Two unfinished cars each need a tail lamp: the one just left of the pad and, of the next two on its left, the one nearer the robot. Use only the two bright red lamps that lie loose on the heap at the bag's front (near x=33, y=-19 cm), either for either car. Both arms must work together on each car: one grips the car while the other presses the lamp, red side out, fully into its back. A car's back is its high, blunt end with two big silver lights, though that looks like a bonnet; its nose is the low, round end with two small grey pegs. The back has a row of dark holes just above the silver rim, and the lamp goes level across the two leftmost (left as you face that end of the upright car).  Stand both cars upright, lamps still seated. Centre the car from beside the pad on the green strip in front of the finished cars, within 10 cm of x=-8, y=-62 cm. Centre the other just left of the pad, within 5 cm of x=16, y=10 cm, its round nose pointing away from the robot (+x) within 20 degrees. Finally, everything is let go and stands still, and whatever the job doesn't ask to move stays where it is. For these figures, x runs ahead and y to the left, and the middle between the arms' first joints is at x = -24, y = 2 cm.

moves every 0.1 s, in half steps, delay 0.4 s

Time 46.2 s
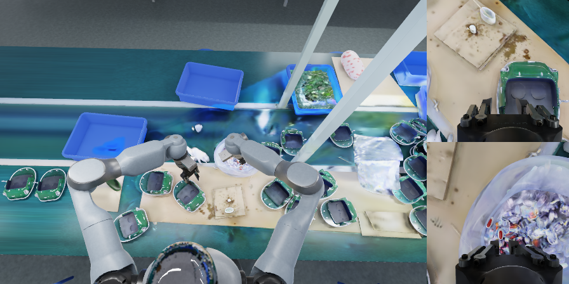C563 R545797368524596514456498590016e580682300 L480787333522595477428500430042e395680303

R506516500 L502520494
R504516500 L502518496
R504514500 L504516496
R502514500 L502516496
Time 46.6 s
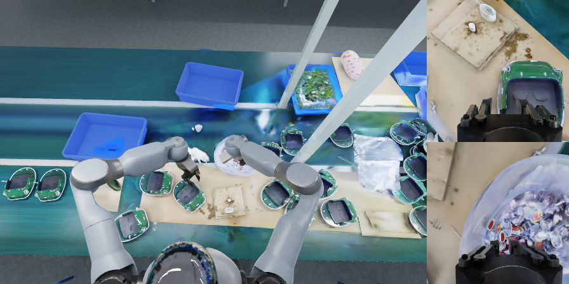C563 R545799368524596514456498590016e580683300 L480790333522595477428500431042e396682304

R502512500 L502514498
R502510500 L500512498
R502510500 L500512498
R502510500 L500512498
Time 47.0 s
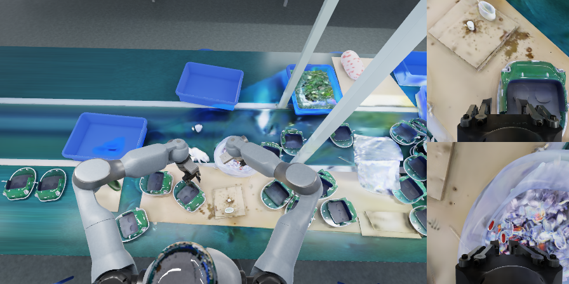C563 R546802368524596514456498590016e580685300 L481794332522595477428500431042e396683305

R502512500 L502512496
R502512500 L502512498
R502510500 L502512496
R500508500 L500510498
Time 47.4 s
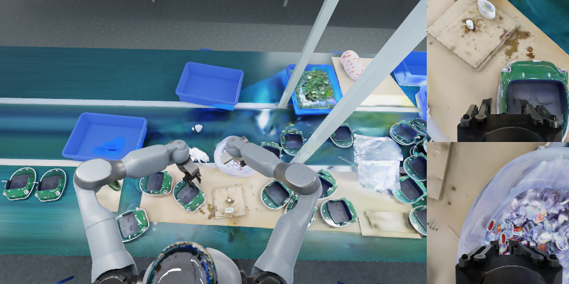C563 R547803368524596514456498590016e580686301 L481796332522595477428500431042e397684305

R500508500 L500510498
R502510500 L502512498
R502512500 L502512496
R502510500 L500510498
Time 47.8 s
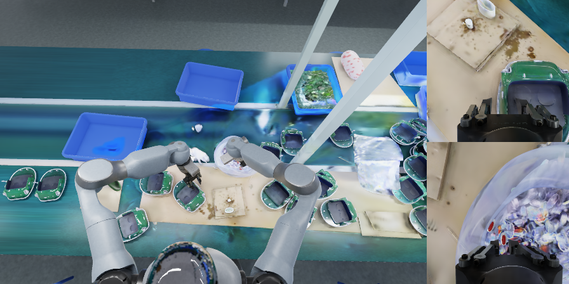C563 R547805368524596514456498590016e580687301 L482798331522595477428500430042e397685305

R500506498 L500506498
R500506498 L500504500
R500506498
R500506498
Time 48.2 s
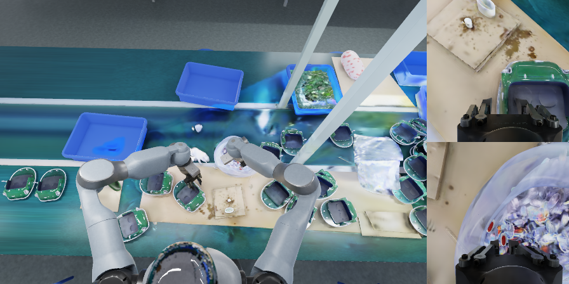C563 R547806369524596514456498590016e580687301 L482799331522595477428500431042e398686306

R500506498
R500506498
R500504498
R500504498
R500506498
R500506498
R500504498
R500504498
R500504498
R500502498500500500485 L500500500498500500460
R500500498500500500485 L500500500498500500460
R500500496498500500491 L500500498500500500469
R500500496498500500491 L500500498500502500487
R498494496500500500491 L502492498500502500487
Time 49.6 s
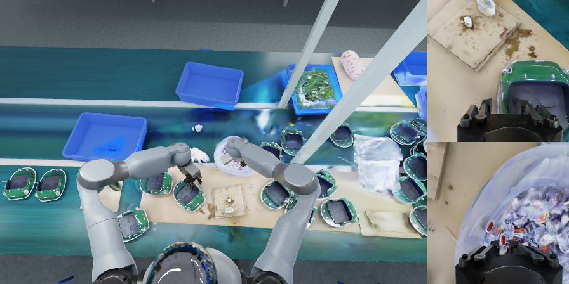C563 R547806369524596514456498590013e580687301 L482800331521595477428499430036e398687306

R496488496 L500486500500500500487
R494478494 L500476500
R494468498 L500470502
R492466498 L502464504
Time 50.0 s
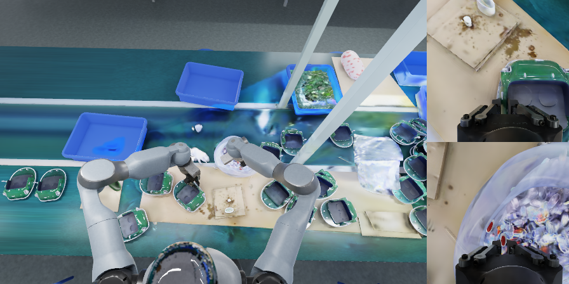C563 R547806369524596514456498590010e580687301 L482800331521595477428499431014e398686306

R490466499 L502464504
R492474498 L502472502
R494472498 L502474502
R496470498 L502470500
